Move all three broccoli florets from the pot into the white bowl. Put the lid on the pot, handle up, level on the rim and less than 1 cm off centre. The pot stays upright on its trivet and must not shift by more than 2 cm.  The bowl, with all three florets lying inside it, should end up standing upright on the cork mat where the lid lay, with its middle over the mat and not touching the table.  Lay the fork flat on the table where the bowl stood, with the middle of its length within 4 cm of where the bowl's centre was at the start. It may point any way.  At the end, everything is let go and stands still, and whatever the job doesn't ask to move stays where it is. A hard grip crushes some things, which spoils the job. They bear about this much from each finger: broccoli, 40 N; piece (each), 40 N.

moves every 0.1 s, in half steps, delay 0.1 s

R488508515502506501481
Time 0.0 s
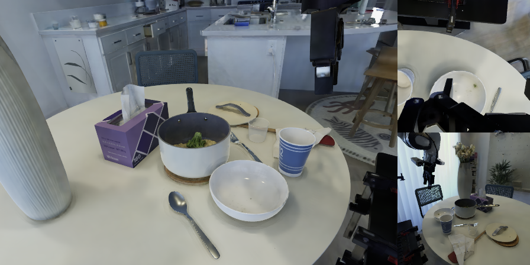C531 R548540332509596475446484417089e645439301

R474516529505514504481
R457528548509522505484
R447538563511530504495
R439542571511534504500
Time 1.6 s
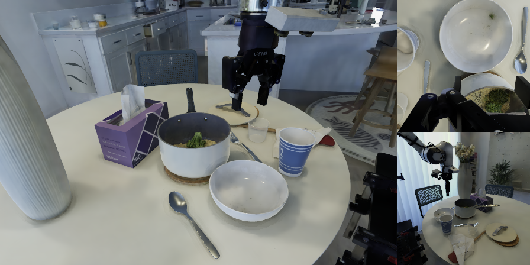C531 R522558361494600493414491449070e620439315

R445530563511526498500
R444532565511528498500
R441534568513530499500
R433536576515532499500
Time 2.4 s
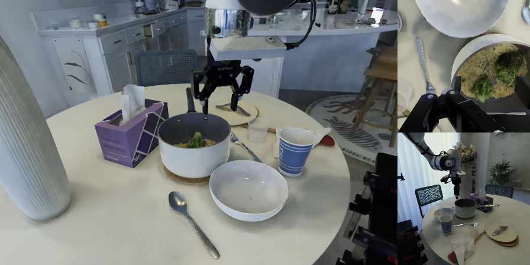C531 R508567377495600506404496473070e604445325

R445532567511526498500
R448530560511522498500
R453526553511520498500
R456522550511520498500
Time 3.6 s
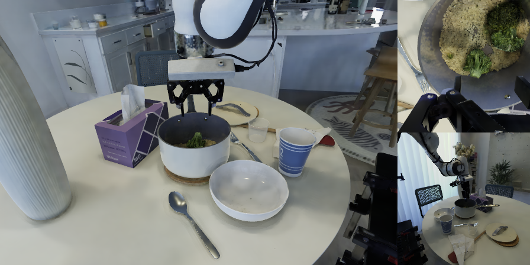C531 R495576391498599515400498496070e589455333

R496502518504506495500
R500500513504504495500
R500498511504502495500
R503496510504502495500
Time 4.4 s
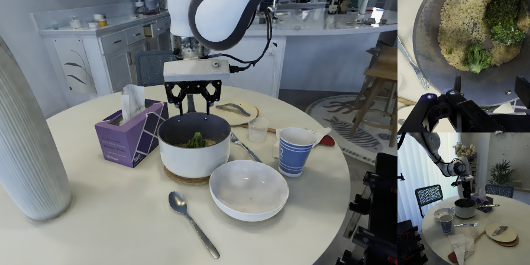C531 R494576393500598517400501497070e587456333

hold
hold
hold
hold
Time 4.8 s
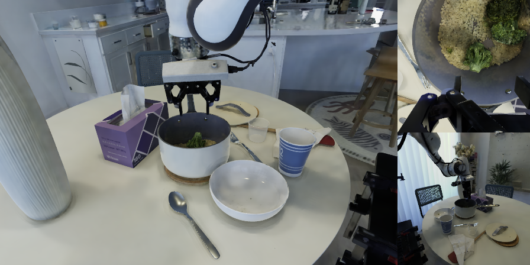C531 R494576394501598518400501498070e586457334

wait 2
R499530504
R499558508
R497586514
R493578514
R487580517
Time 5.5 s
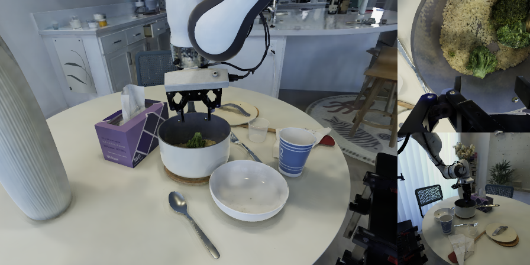C531 R495585394503599517400503498070e584459335

R485576518
R486554514
R488552515
R488548515
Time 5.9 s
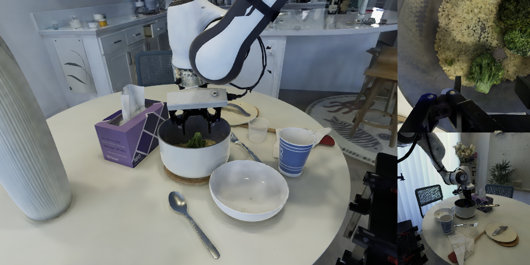C531 R495594396503599517400504498070e579464338

R488548515502500507500
R489536513502500507500
R489534511
R489528511
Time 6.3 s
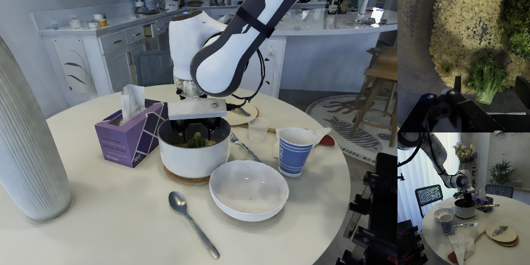C531 R495600397503599517400503498070e577468339

R490526509
R490524509
R492522510
R492522510
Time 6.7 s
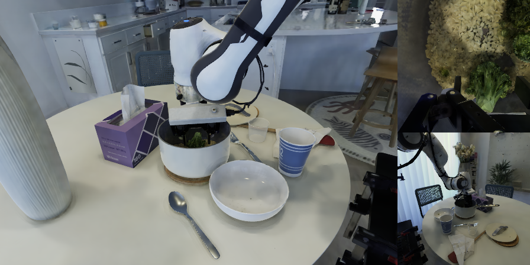C531 R495604397502599517400503498070e576470340

R492522510
R492518510
R491514507
R491508507
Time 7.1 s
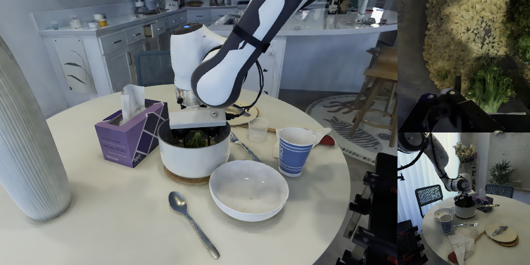C531 R495606398502599517400503498070e575471340

R492504505
R492502505
R494502504
R496502505
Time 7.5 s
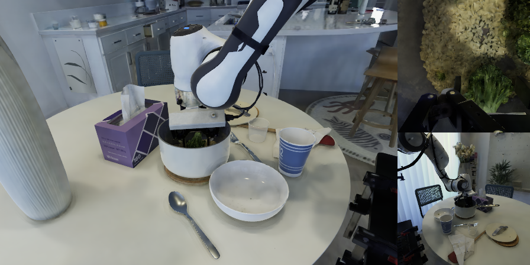C531 R494607398501598517400502498070e574472341

hold
hold
hold
hold
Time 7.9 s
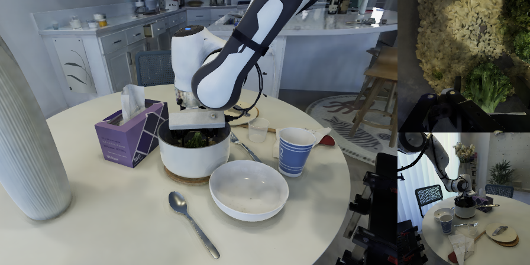C531 R493607399500598518400500498070e574472341

R501500496
R502500494
R502500494
R502500494
R502500494
R502500494
R502500494
R503500497
R503500497
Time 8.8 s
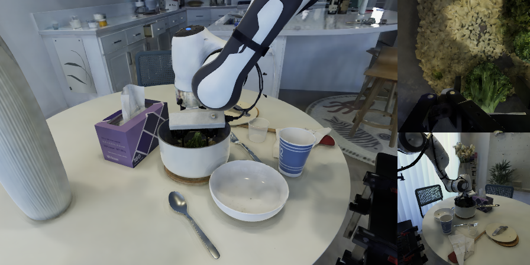C531 R493607399500598518400500498070e574472341

R503498497
R503498497
R503498499499500497460
R503498499499500497460
R502500501499500497460
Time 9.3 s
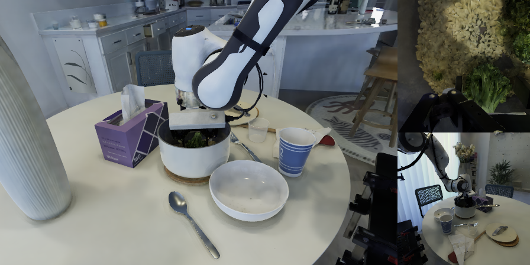C531 R493606399500598518400500498057e575472341

R503504499499500497460
R504506501499500497460
R504504501499500497460
R504504501499500497460
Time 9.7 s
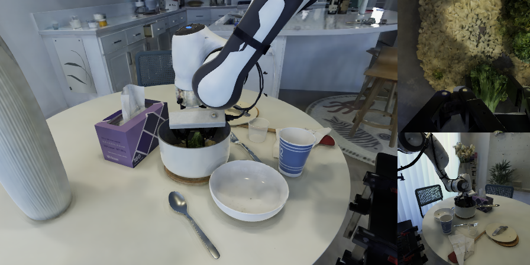C531 R493606398500598518400500497048e575471341

R504504501
R504504501
R502506501
R502506501
R501506503
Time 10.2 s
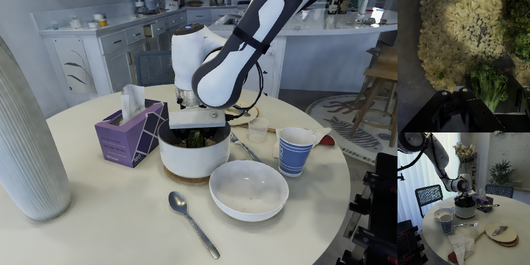C531 R494606398501598517400501498047e575471341

R501506503
R501506503
R501506503
R501506503
R499506502
R499506502
R499506502
R499506502
R500498500
R500492500
R500476496
R500460494
R499424487
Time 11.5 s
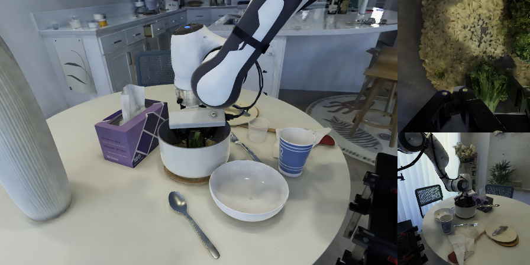C531 R494606398502599517400502498047e575470340

R497388480
R506358460500494504490
R517342442500488506490
R534356425498480506490
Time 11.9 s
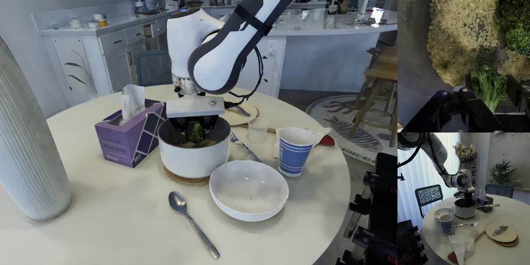C531 R494593396502599517400503497047e580464338

R548376416497474503490
R555404416495468502490
R553422420494466504490
R551434425492464504490
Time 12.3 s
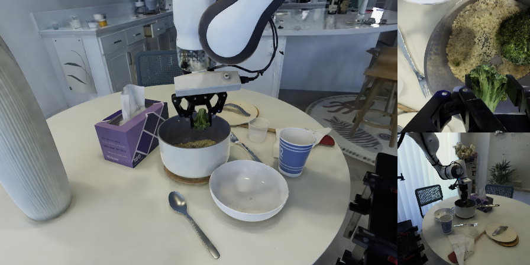C531 R500580386501599516401504484047e590454332

R549440426492462505490
R546446428492462505490
R546450428493462506490
R547458426493462506490
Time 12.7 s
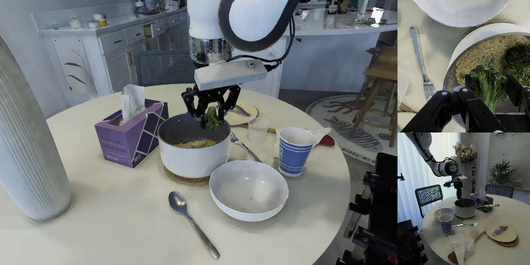C531 R507575376501599512406505466047e598448327

R547466426493462508490
R544478427493462508490
R541490430493462508490
R537500435495462509490
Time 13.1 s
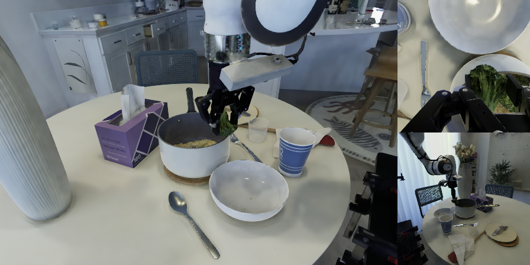C531 R514575365501600508414505449047e604444323

R534508438495462509490
R532516442494464511490
R530520443494464511490
R527524446497464509490
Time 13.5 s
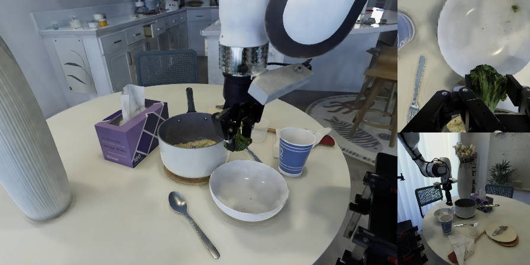C531 R521580356502600504425504434047e606443321

R523524449497464509490
R521526450497464509490
R518530451497464509490
R517534453497464509490
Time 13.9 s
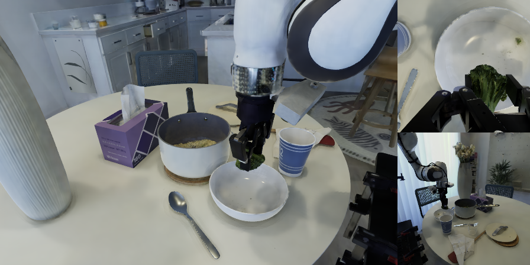C531 R527587349503600502439503421047e606443320

R515538454497464507490
R501526468497474507490
R493528478498482510490
R486530486498486510490
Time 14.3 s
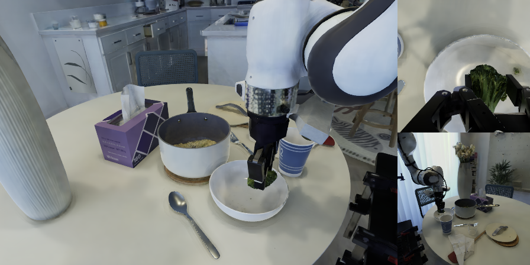C531 R532594343505600500451502413047e604443320

R485532488500488511490
R484522492500490511490
R481518495503494510490
R478514501503496510490
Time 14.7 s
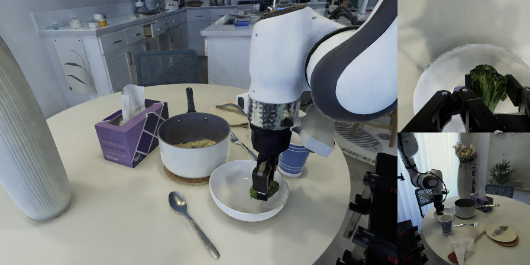C531 R533599341505600498454501411047e601445322

R477512504503496510490
R476512506505498510490
R476512508505498510490
R475512510505498510490
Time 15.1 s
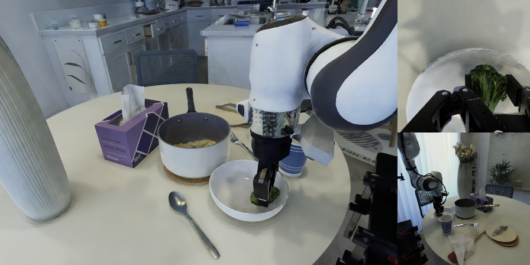C531 R533602340505600498455500411047e599446323

R475512510505500510490
R475506510505500510490
R474500512505500510490
R474494512505500510490
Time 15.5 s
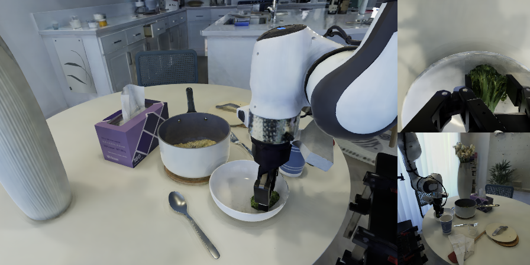C531 R533605340504600497455500410047e597447325

R474490514505500508490
R474488514505500508490
R474488514505500508490
R478490509505502508490
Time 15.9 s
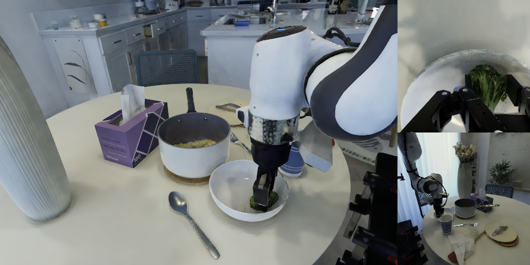C531 R532605341503600498456500410047e596448324

R485492505504502506490
R493496502
hold
hold
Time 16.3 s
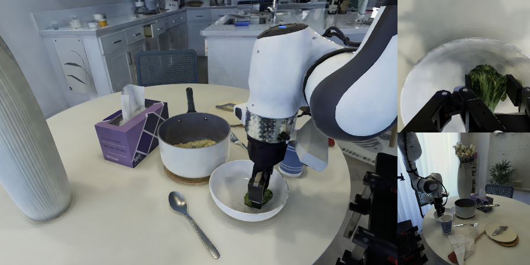C531 R530604341500600500455500411047e596448324

hold
hold
hold
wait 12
R503500499500500500515
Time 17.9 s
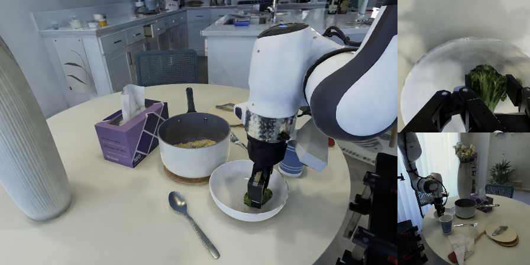C531 R530604341500600500455500411047e596448324

R503500499500500500515
R503500499500500500516
R500500500500500500509
hold
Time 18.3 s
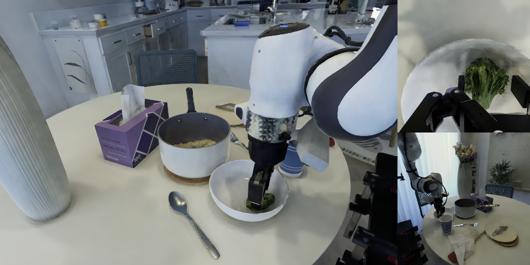C531 R530604341500600500455500411063e597447324

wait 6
R500478500
R497454501
R487418512499498502500
R481390523499496502500
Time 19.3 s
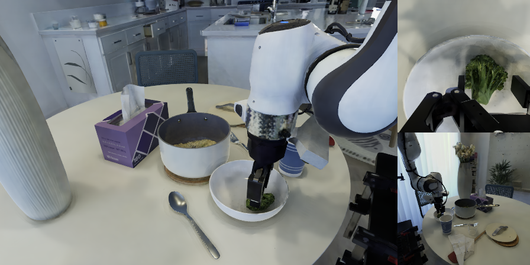C531 R529600342499600501455501411062e600446322

R461382543500492504500
R444384560500486506500
R432398569499484508500
R424412572497482507500
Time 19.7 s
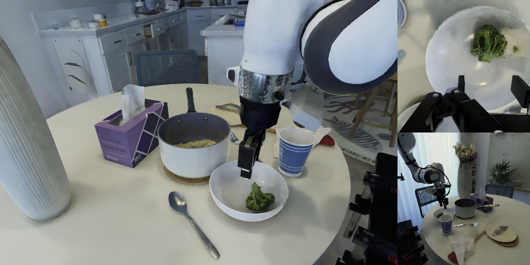C531 R522583351495600505458502409062e608442319

R429434565497482509488
R434452557497482509488
R434482557497480509490
R432504558497480509500
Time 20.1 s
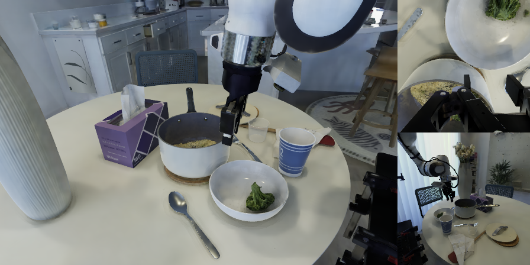C531 R513572361488599507465502406050e609442320

R423522563496478511500
R432528551496482511500
R428534556495482513500
R422534561497480514500
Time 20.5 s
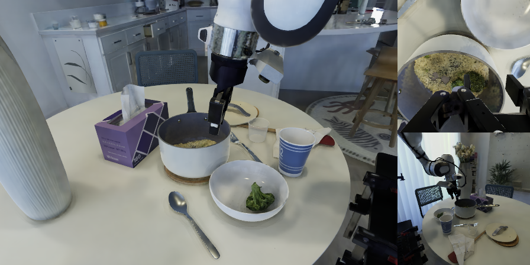C531 R505573369483598507472502404050e604444324

R418532566496478516500
R427528554497482514500
R431528547495484513500
R437526538495484513500
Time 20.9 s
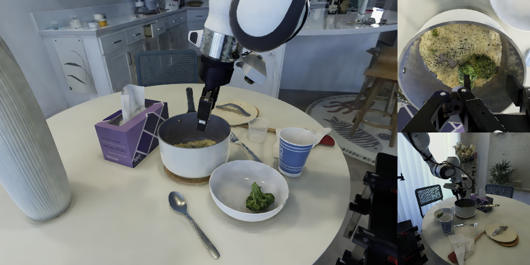C531 R498575378477597506480501402050e599448330

R439524533495486513500
R446522531496488511500
R452522525497488509500
R456520520495490509500
